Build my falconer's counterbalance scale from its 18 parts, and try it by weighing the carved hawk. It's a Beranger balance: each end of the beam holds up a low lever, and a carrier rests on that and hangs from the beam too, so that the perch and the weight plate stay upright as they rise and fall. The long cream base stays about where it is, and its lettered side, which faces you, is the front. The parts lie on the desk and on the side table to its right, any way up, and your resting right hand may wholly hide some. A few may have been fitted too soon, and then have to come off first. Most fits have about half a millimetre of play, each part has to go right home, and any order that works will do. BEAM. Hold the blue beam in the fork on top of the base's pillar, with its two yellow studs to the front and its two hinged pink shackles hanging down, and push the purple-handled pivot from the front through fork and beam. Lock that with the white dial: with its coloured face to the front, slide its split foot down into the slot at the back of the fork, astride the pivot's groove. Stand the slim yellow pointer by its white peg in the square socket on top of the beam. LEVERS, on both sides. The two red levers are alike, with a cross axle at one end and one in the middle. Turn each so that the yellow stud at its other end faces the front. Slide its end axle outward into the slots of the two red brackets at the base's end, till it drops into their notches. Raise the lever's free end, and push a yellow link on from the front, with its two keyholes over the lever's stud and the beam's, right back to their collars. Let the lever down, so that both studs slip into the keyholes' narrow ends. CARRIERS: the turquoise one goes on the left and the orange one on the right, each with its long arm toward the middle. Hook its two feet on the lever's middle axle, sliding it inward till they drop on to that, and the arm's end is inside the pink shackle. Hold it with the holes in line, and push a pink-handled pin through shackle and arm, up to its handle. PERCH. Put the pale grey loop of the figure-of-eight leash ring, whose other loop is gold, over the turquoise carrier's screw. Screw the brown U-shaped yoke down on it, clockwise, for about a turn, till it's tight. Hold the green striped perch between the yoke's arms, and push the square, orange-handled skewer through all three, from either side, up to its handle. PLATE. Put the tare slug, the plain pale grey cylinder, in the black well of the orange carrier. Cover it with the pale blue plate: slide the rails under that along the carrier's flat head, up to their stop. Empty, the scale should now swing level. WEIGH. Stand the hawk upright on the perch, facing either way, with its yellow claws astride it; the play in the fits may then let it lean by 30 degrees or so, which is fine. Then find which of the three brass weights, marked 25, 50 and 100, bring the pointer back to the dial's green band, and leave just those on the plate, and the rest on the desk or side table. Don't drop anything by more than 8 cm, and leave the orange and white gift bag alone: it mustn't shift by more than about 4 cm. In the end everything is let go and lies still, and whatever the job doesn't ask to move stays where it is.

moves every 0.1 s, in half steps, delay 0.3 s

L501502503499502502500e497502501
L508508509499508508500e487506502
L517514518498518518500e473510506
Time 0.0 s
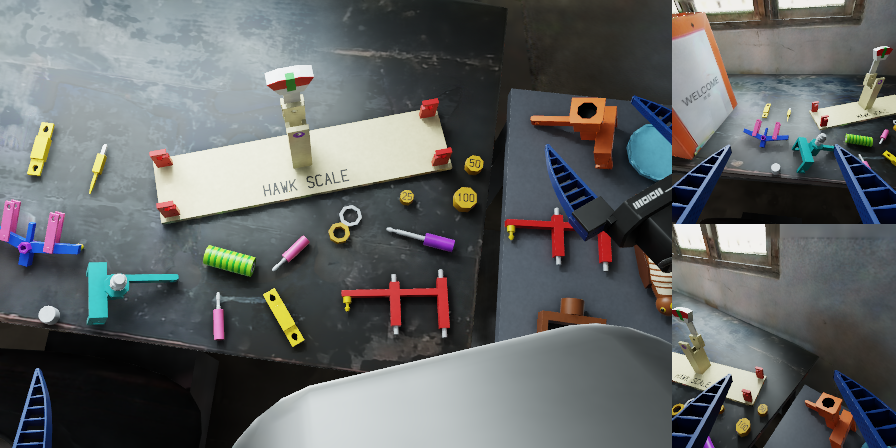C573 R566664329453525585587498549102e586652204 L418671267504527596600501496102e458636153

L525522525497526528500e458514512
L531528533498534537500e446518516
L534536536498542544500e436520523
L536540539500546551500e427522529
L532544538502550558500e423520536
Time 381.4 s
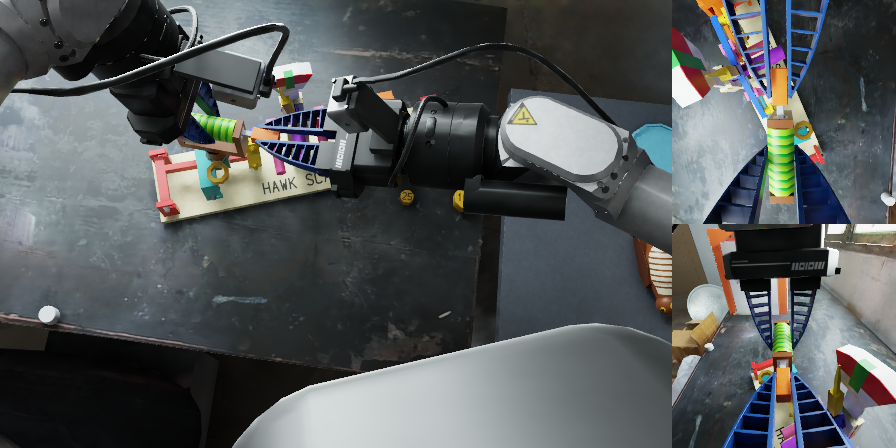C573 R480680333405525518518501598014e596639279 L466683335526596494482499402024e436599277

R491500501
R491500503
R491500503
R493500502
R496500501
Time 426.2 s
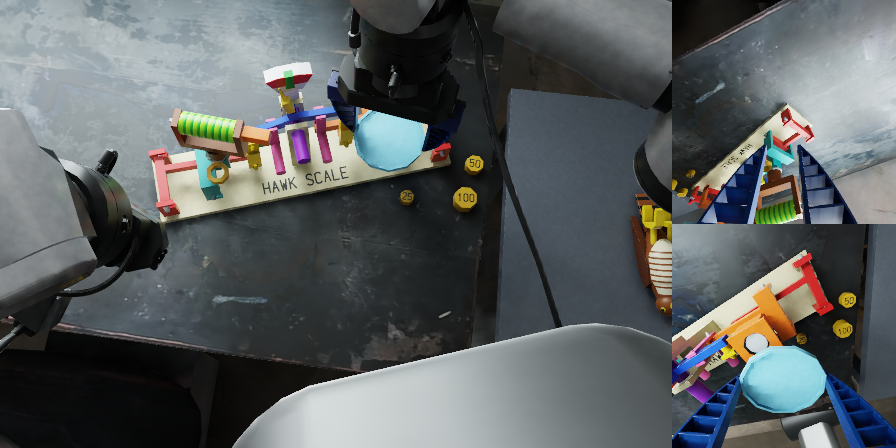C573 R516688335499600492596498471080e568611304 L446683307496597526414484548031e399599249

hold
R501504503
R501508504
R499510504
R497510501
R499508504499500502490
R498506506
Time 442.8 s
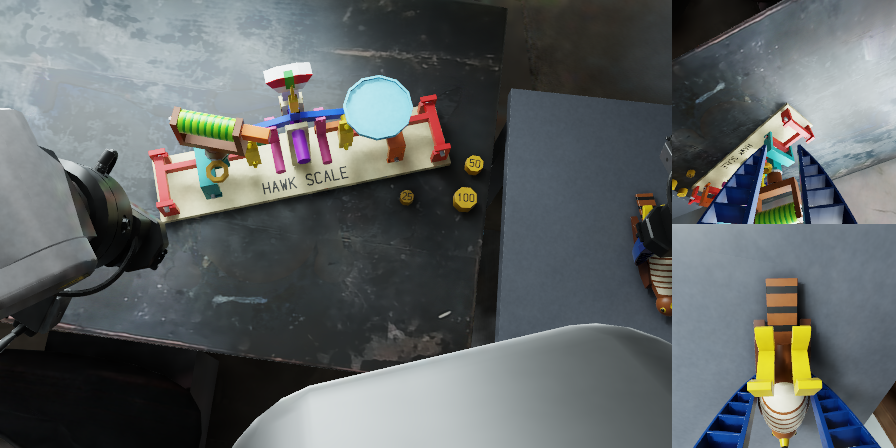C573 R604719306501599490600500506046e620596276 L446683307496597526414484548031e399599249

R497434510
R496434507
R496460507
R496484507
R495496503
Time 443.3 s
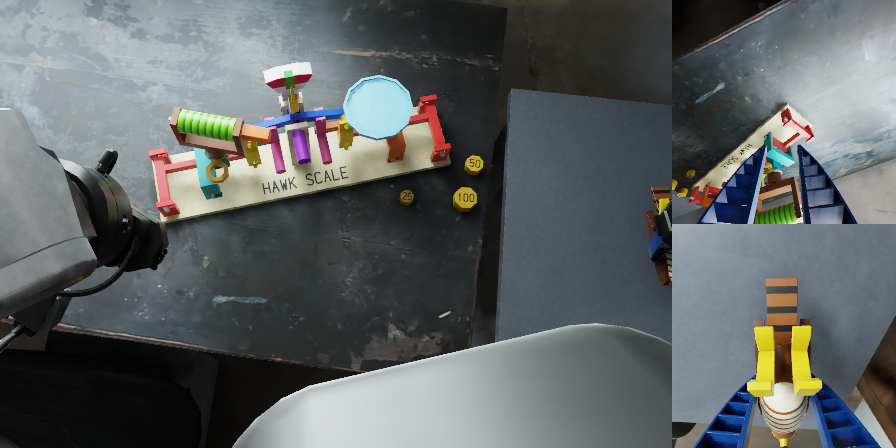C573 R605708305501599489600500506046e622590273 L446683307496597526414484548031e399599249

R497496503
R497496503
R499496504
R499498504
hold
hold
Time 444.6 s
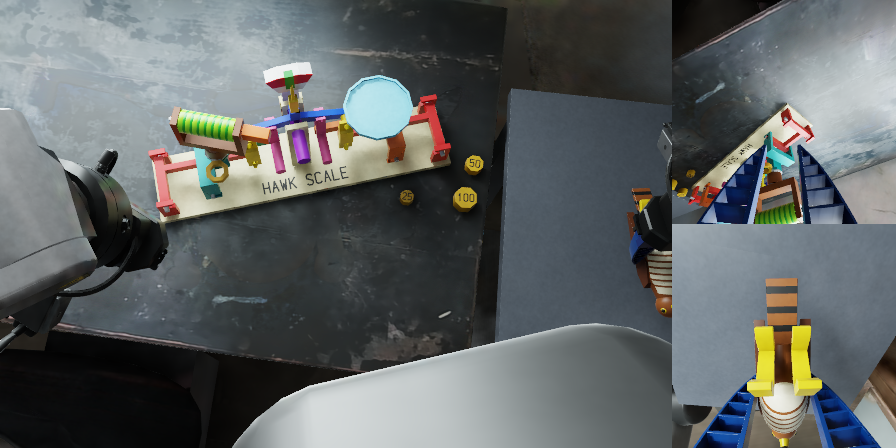C573 R594705302500599485600501506046e621590275 L446683307496597526414484548031e399599249

R373480450499486504490e467538538
R389478453501488504490e466534533
R410478460503490503490e470530528
R434480470503492503490e474522521
R457488482503494503490e483514513
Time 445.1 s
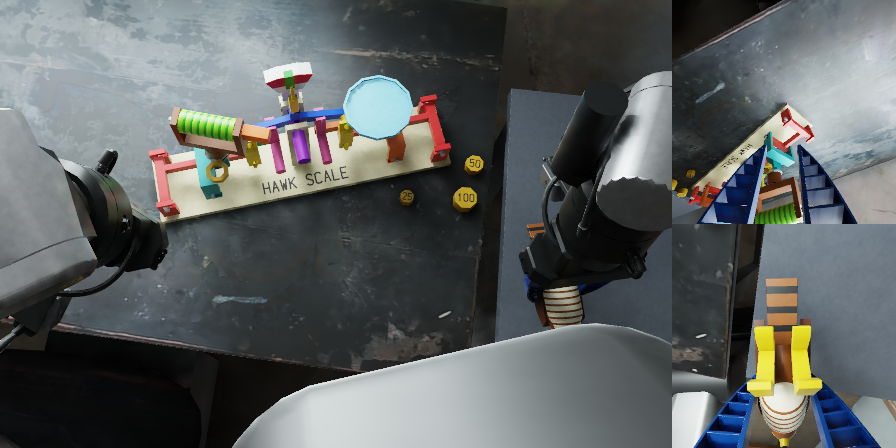C573 R565702291499598480599503513046e615598283 L446683307496597526414484548031e399599249

R483496494e491506508
R494498498
hold
hold
hold
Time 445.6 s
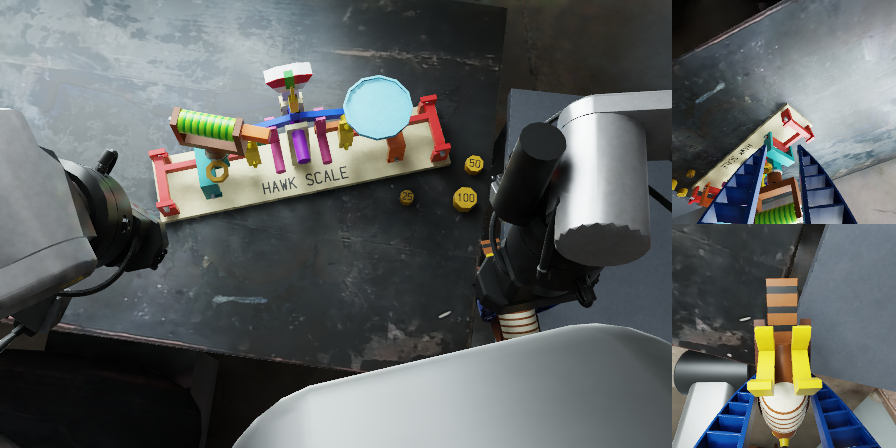C573 R550699285498598482598505518046e610603287 L446683307496597526414484548031e399599249

R493504502500502500490e494508504
R474514517503508499490e479524514
R447526535505520497490e458544524
R418534545507528498490e440562531
R395536546506534500490e421572531
R378538538504542499490e408578525
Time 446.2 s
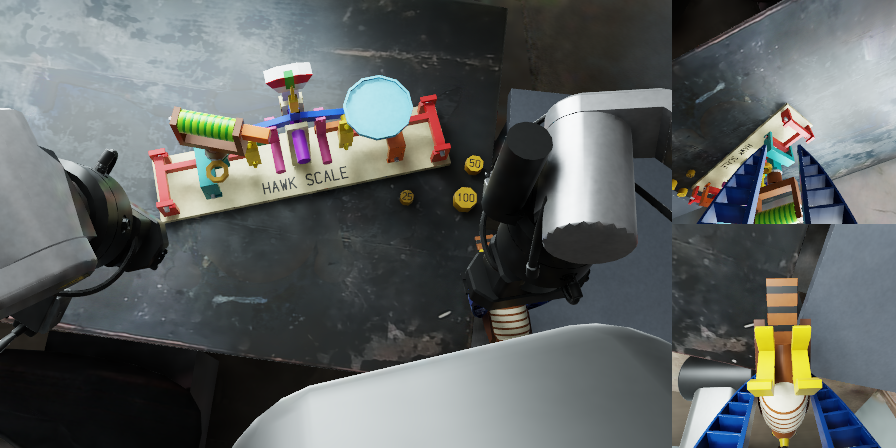C573 R547700288499599484599504514046e606606289 L446683307496597526414484548031e399599249

R372536526502544501490e398578517
R370534511500544500490e395574506
R380528499496542499490e398564496
R397522488496538499490e410552492
R423516485496530499490e432536489
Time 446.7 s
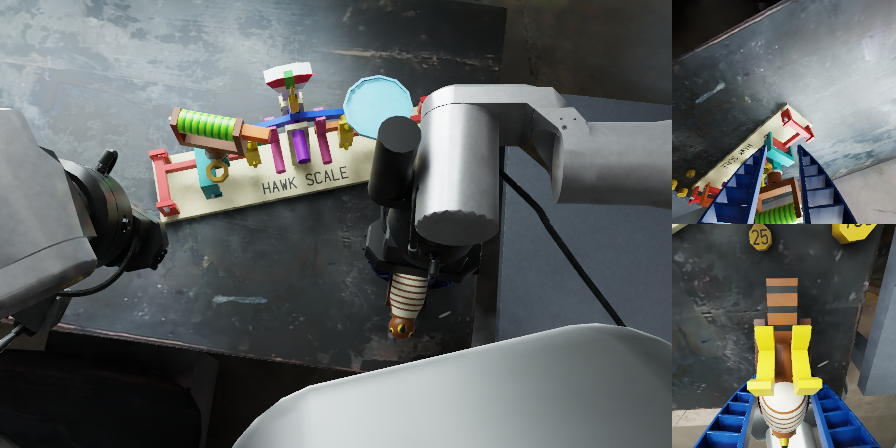C573 R519709297496599490598502478046e586623295 L446683307496597526414484548031e399599249

R452510486496516499490e457522490
R480504496498508499490e482510496
hold
hold
hold
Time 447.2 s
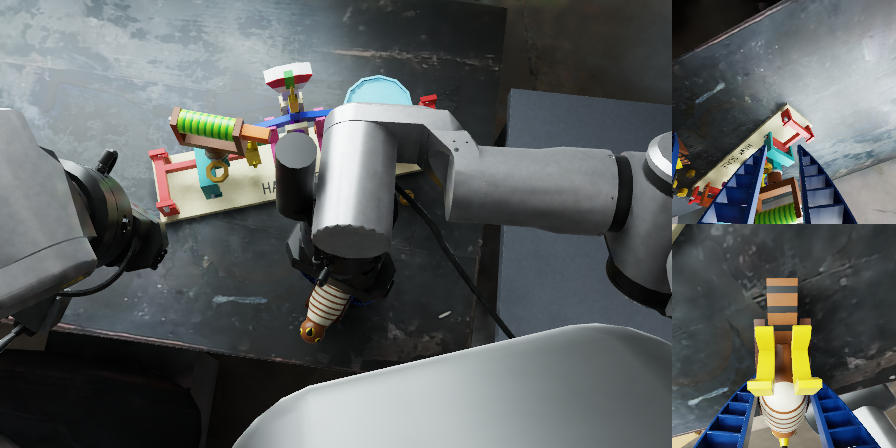C573 R500713295494599488589500455046e568633294 L446683307496597526414484548031e399599249

hold
R502510501
R502516501
R501518498
R499516497
R499514497
R501510498
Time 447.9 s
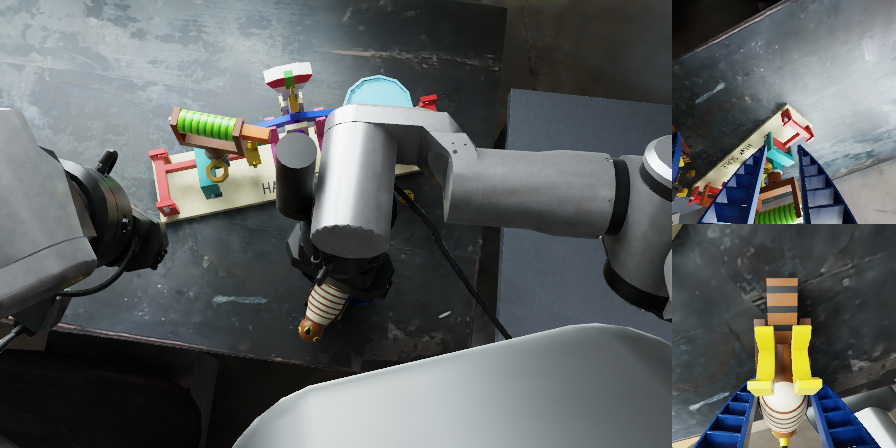C573 R500714295494599488588500453046e568634293 L446683307496597526414484548031e399599249

R501510496
R501512498
R499510497
R499506497
R499504497
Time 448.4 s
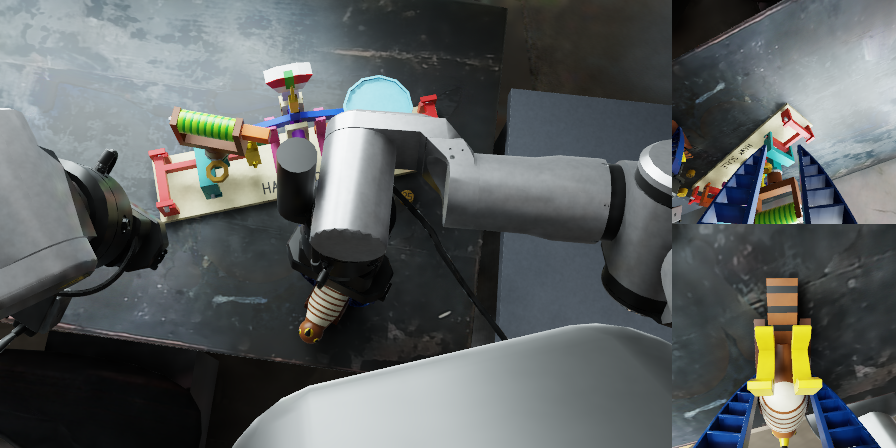C573 R500717295494599488588500453046e568635293 L446683307496597526414484548031e399599249

hold
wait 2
R500500500500498500514
R500500500500498500513
R500500500500500500511
hold
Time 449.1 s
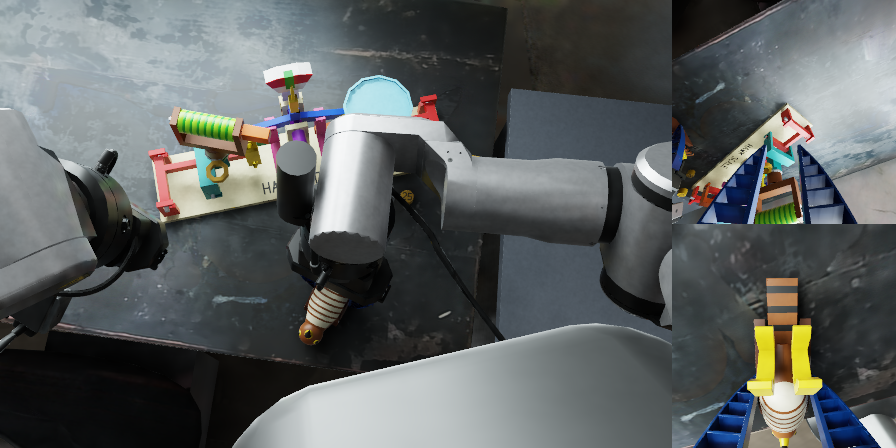C573 R500718295494599488589500454046e567636292 L446683307496597526414484548031e399599249

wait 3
R502492501
R501484503
R501472504
R500464506
R502458507
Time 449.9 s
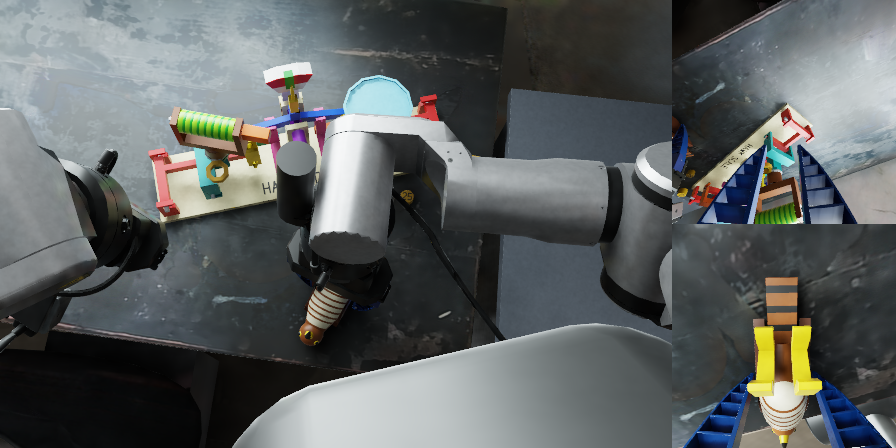C573 R500718295494599488589500454057e567635292 L446683307496597526414484548031e399599249

R502454507
R500470506
R498488506
hold
hold
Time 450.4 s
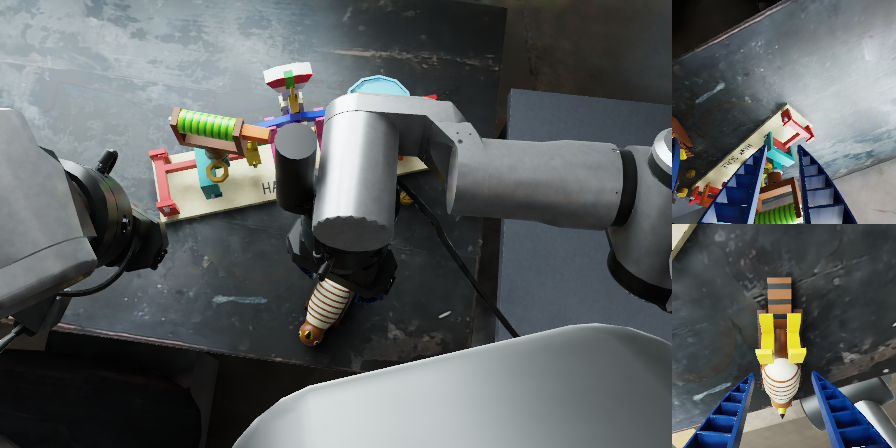C573 R500710296494599488589499454057e569632295 L446683307496597526414484548031e399599249

hold
hold
R502462501
R502428501
R494446504
R496482505
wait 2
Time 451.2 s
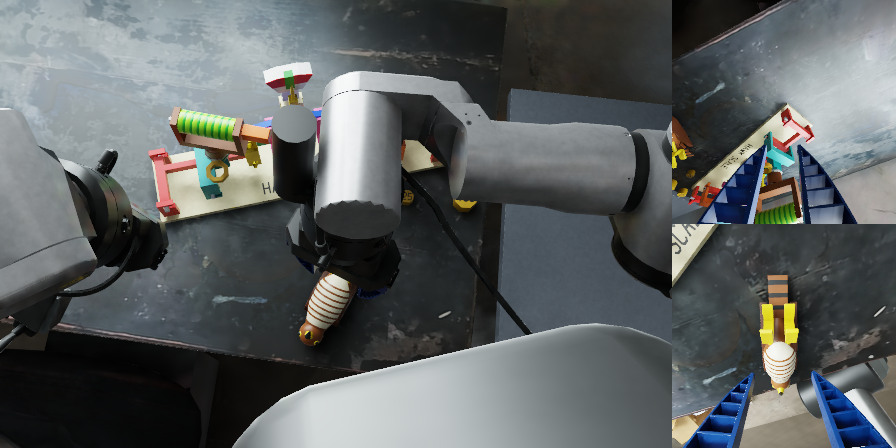C573 R500701296494599488589499454057e570629296 L446683307496597526414484548031e399599249

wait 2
R506496506499500502500e511500499
R526484531501504509500e542500495
R556470567506508515500e580498486
R589456596511512518500e611492475
R620444610518512516500e627480464
R646432613526510511500e631468452
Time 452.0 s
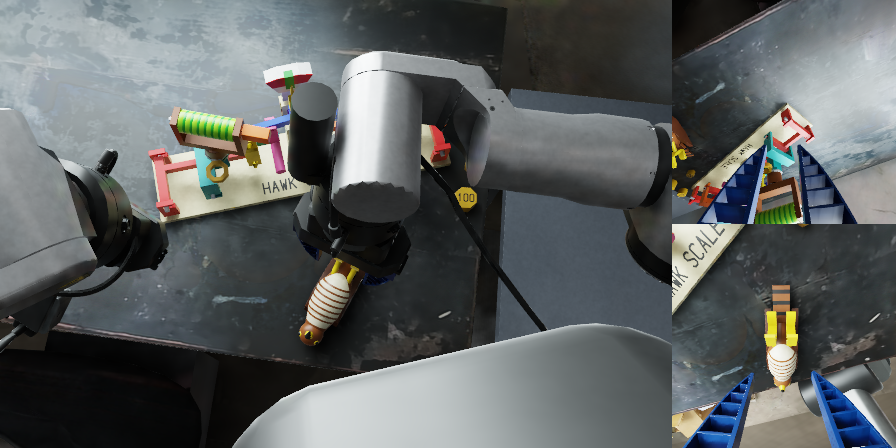C573 R504698301490599489588504453057e575627296 L446683307496597526414484548031e399599249

R656426603532506504500e621458445
R647426584532502498500e602452445
R619434560527498494500e576456455
R573456534516498495500e545470471
R528482511507500498500e517488487
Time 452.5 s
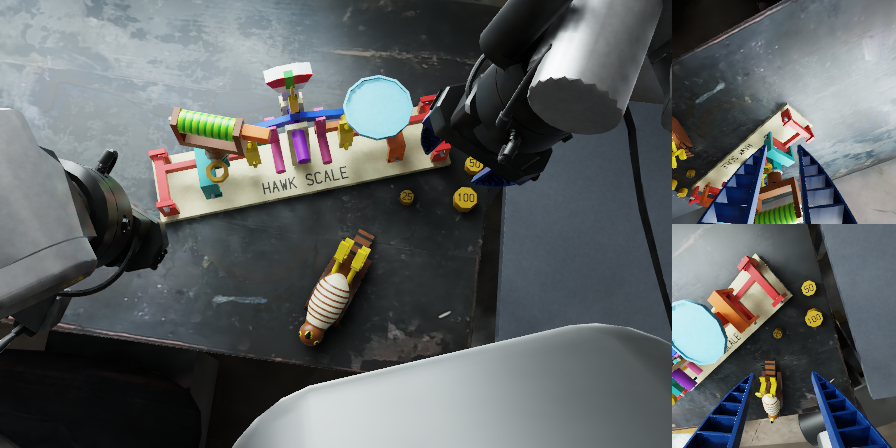C573 R536682327481598510585521452057e603621287 L446683307496597526414484548031e399599249

R504496501
hold
hold
hold
L506504496499498497500e499500497
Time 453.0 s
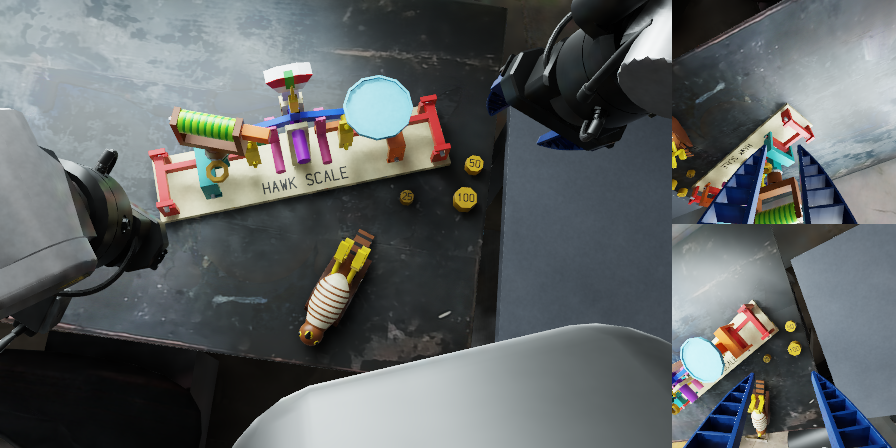C573 R549674332484597520586523455057e612616281 L446683307496597526414484548031e399599249

L521514481494496487500e497504495
L545528460485492474500e494508492
L562538440478486465500e492510487
L577538430472478455500e492514485
L589530426469470448500e490516480
L594518430466460443500e488516477
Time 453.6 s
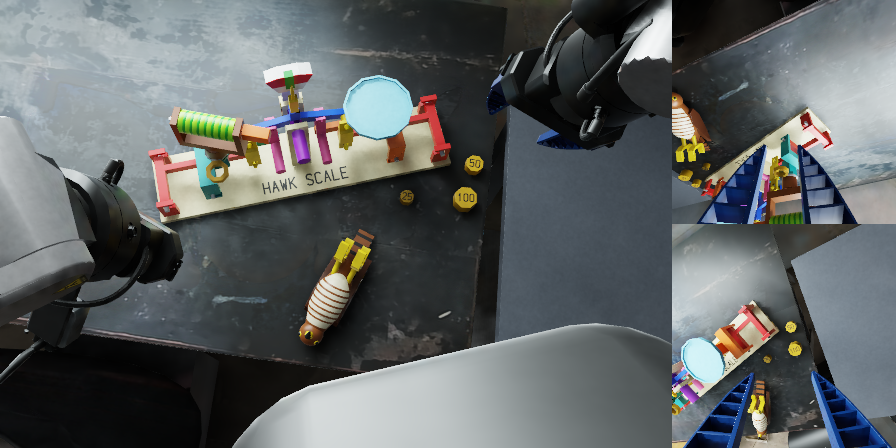C573 R549674333484597520586524455057e612616281 L453686301508598519411499545031e398600248

L596506443464452442500e488518477
L586494463464442442500e489518475
L571486487464434444500e488518473
L548486509464430450500e488518473
L524492531464426457500e490516474
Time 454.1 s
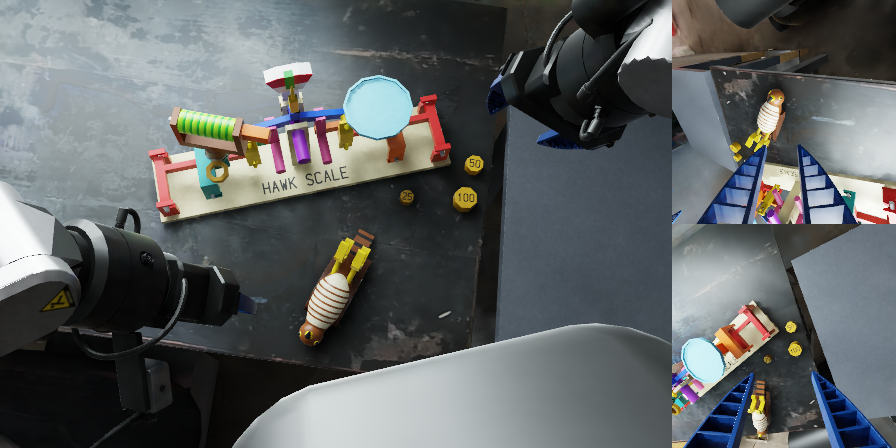C573 R549674333484597520586524455057e612616281 L479690286553585503415553507031e396604243

L495504542466424464500e490514474
L472518548468424471500e492512474
L452530543469430479500e491510476
L444536536473438485500e494508479
L443534528480448491500e495506482
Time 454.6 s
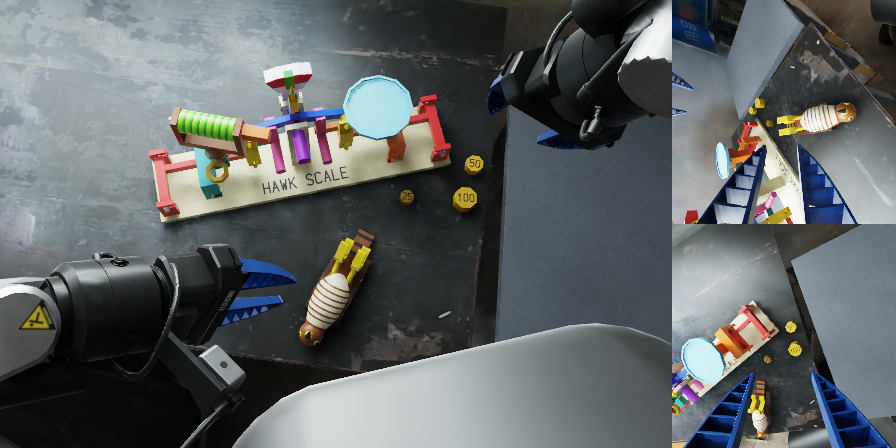C573 R549674333484597520586524455057e612616281 L487687292576560525461573444031e393608237

L451532516483462494500e495502488
L470520507490478497500e498502493
L487510502496492501500e499500497
L494502500
hold
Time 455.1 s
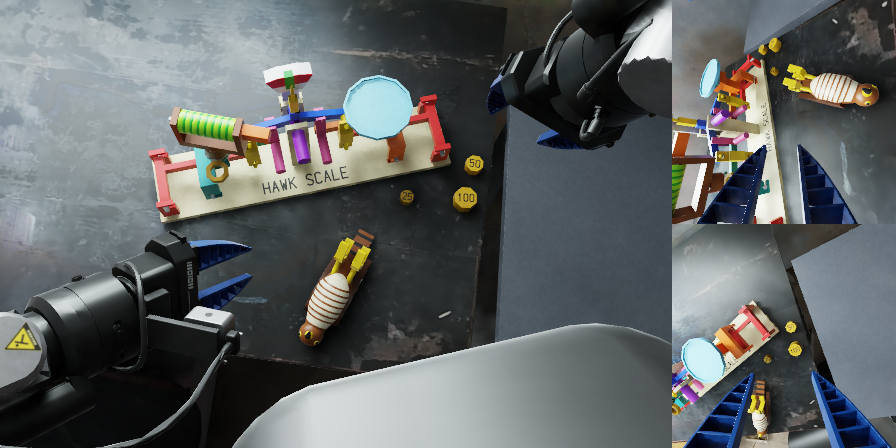C573 R549674333484597520586524455057e612616281 L475694300566559547500562421031e392610233

hold
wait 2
L503498505501498498500e501504498
L511492518500492494500e503508505
L522484535499482489500e508514513
L530476550497474482500e512518523
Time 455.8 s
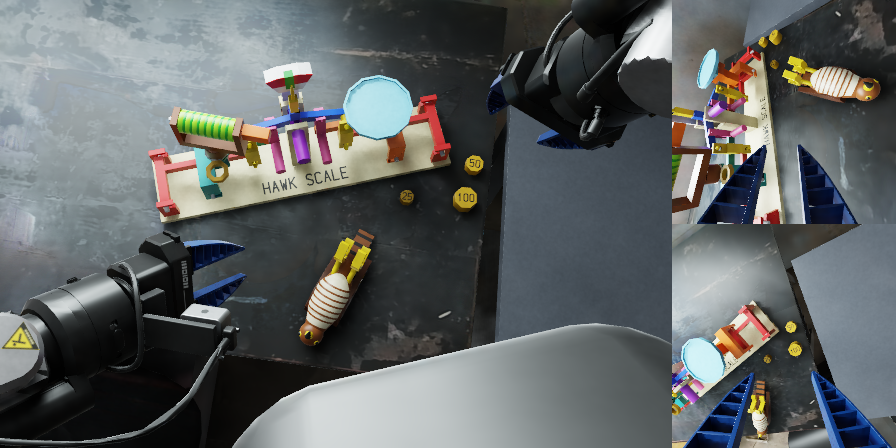C573 R549674333484597520586524455057e612616281 L474695300564560547502561420031e392610233

L538470559495468477500e516522528
L538472563490464478500e521526534
L539476561485458476500e525528540
L539484555481454475500e531530541
L540496540476456476500e536532545
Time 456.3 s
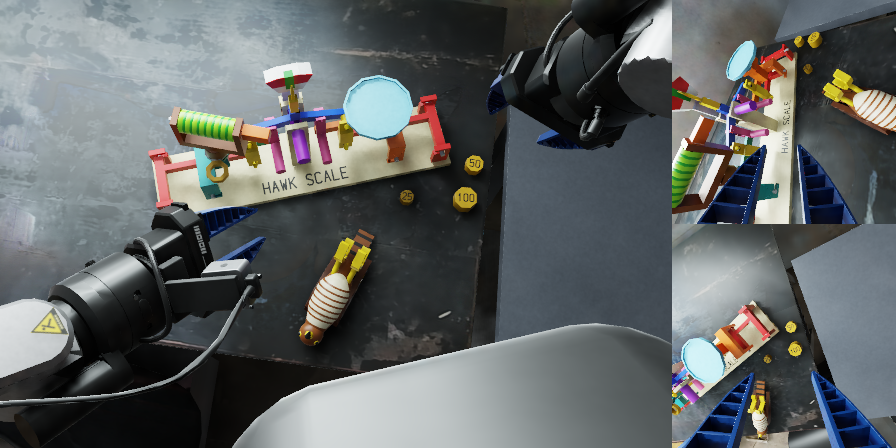C573 R549674333484597520586524455057e612616281 L479690311560554559528555422031e395614238

L539508523469456479500e540530545
L536520505465458484500e542530545
L539528483462462488500e547528545
L540534462458466493500e548526541
L539534445457470497500e548524539
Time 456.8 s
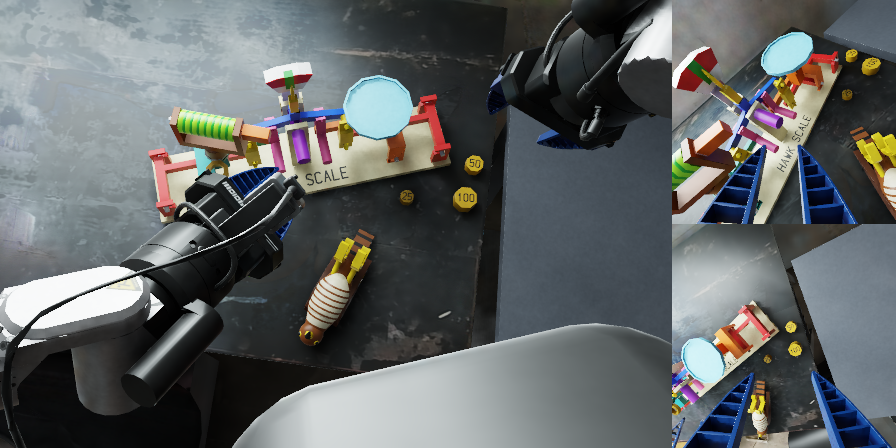C573 R549674333484597520586524455057e612616281 L487690322543559568568529432031e403622248

L537530432460476502500e548520534
L533526424460482506500e546518532
L529520423464488507500e544514527
L521514429470492507500e537512522
L514508437476496509500e530510516
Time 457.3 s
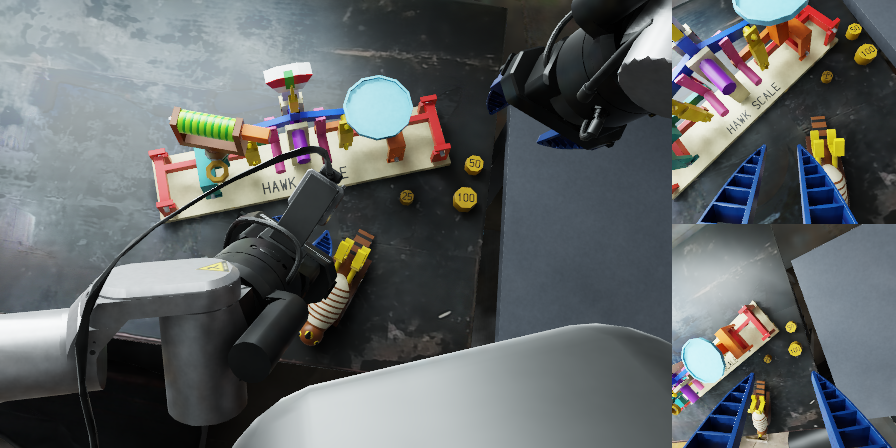C573 R549674333484597520586524455057e612616281 L494699311528579554585506448031e414627257

L511504453483498507500e525508512
L509500473491498503500e515504507
L504498489e507500504
hold
hold
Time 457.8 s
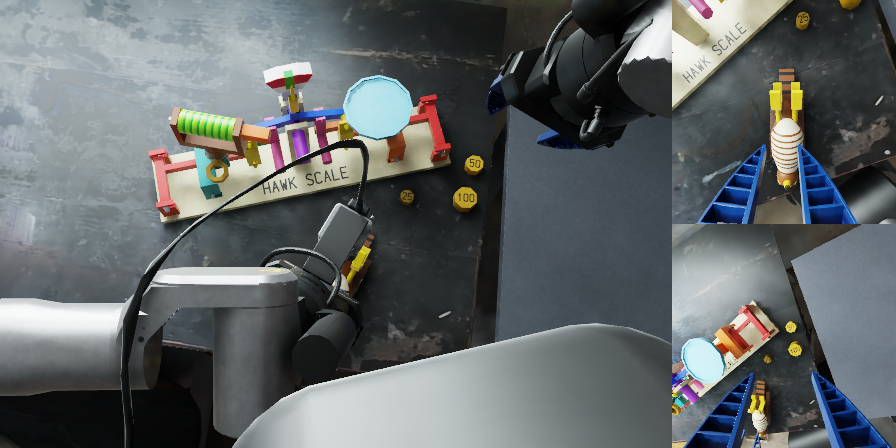C573 R549674333484597520586524455057e612616281 L498703293518593533589500454031e422630262

hold
hold
L500512500501500498529
L500522500503502499529
L499530497504500499519
L499530497504500499500
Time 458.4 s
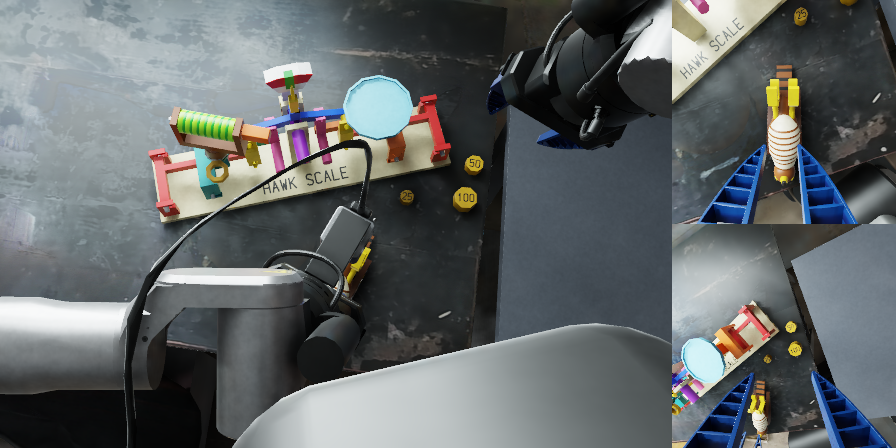C573 R549674333484597520586524455057e612616281 L499703292518593533589499454036e423630262

L501530496503502497500
L499528497503502497500
L498528499
L499530504
L504528508
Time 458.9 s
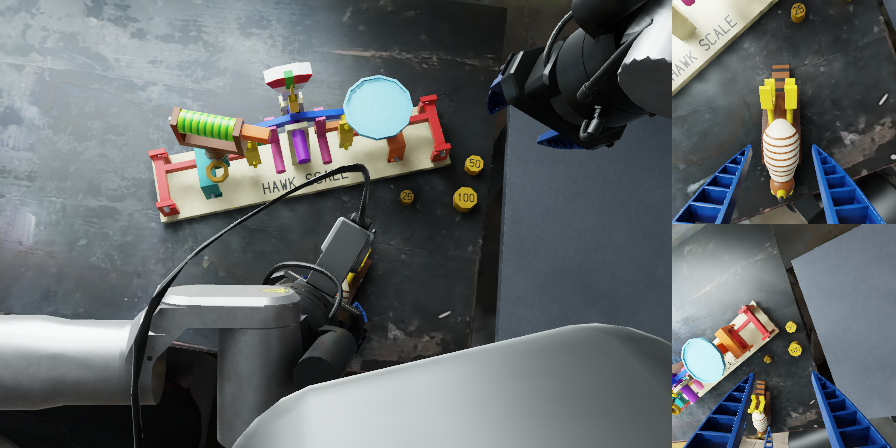C573 R549674333484597520586524455057e612616281 L500709293520591536588499453060e423634260

L504526508
L504524506
L504524506
L504520506
L503516505
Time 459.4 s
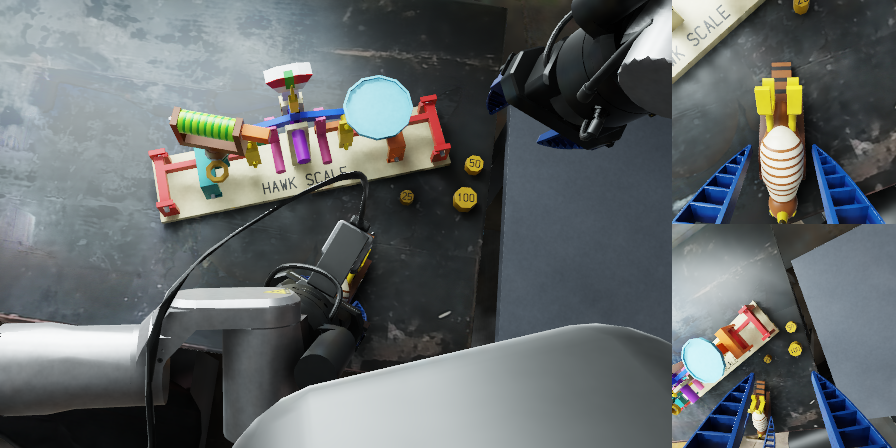C573 R549674333484597520586524455057e612616281 L500715294520591537588499453060e424636259

L501512503
L502510501
L500506500
hold
L501502498502500501460
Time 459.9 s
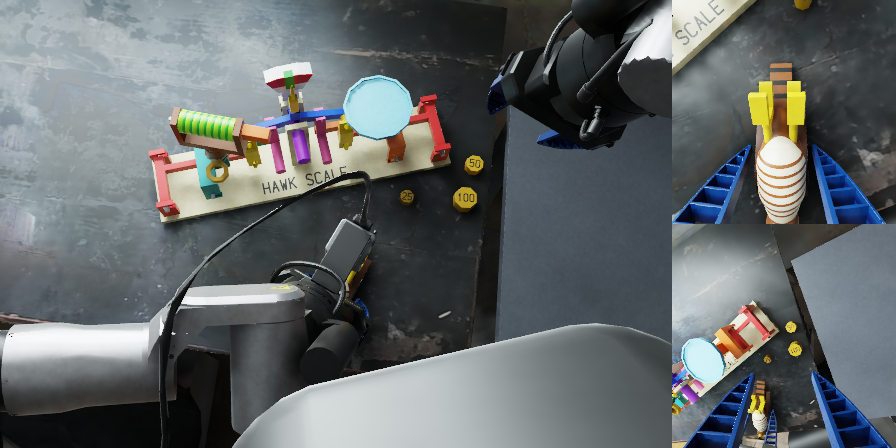C573 R549674333484597520586524455057e612616281 L501719296520591537588499453060e425638258

L501502498502500501460
L499502496500500500460
L499502497500500500460
L499502497500500500460
L498502499500500500460
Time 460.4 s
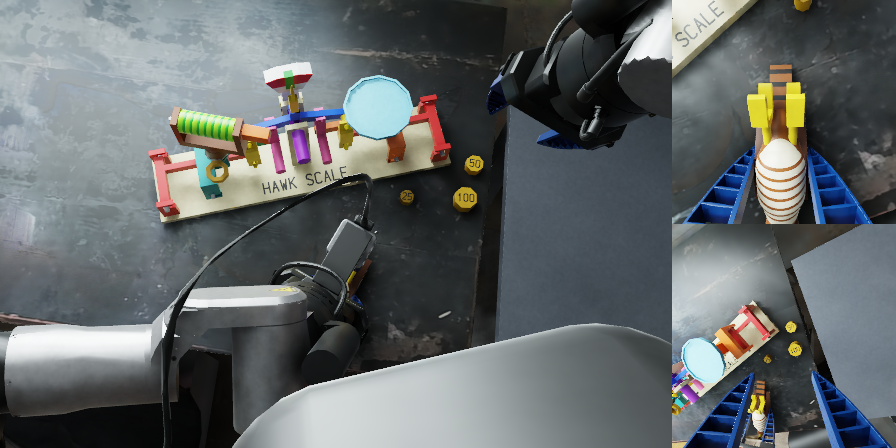C573 R549674333484597520586524455057e612616281 L501719296520590538588500453046e426638258

L498492499
L499482497
L499458502
L501438509
L503430511
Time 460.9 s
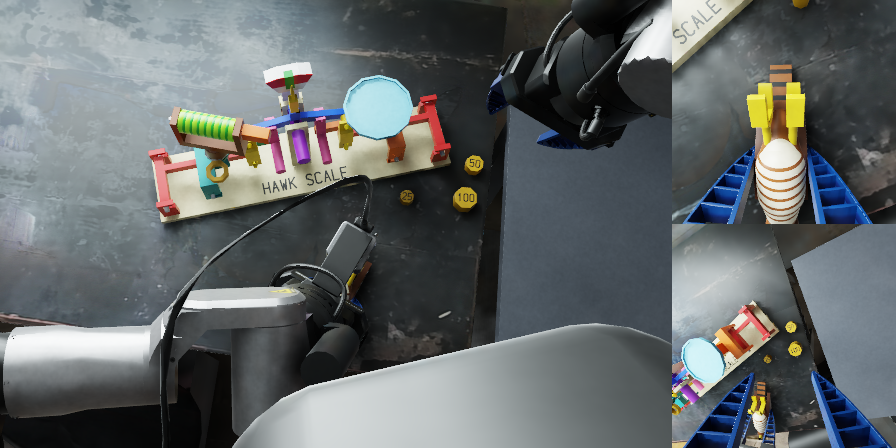C573 R549674333484597520586524455057e612616281 L501719295521591537588499453046e425638258

L501432511
L501456511
L501482509
L500494506
L501496504
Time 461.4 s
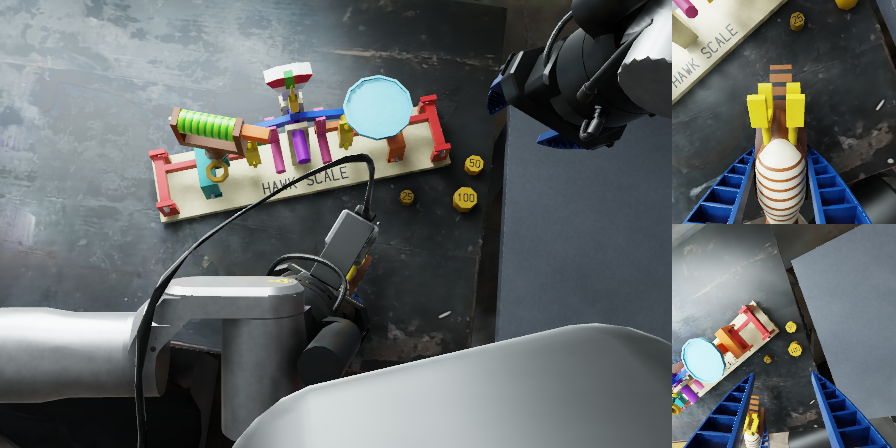C573 R549674333484597520586524455057e612616281 L501706294520591536588499452046e423633261

L500496506
L500496506
L501496504
L501496504
hold
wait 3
